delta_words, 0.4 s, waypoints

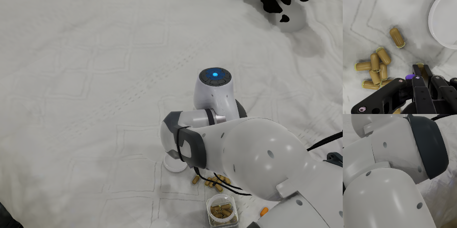R 94 985 602, 0 100 0, -48 1 88, 9. Camera 1011, 0 79 61, 100 0 0

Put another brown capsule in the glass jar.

R right 2 up 59 near 17 tipaway 0 close 9
